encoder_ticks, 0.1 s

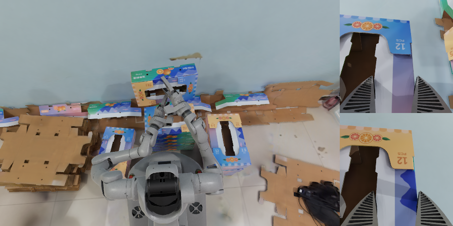R joints -42 -17 -10 -143 -64 -2 49, 595 -30 846, 87 48 8, -8 -1 100, 95. L joints 15 40 71 -139 64 61 -32, 591 -54 686, 91 -39 -10, -12 -2 -99, 93. Camera -142 -30 1746, 50 -2 -86, -7 -100 -1
1570,1855,1931,426,1317,2030,2608,95,2223,2506,2857,462,2774,2745,1688,93

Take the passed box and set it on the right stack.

1569,1855,1930,426,1317,2030,2608,89,2222,2504,2858,463,2776,2746,1687,120
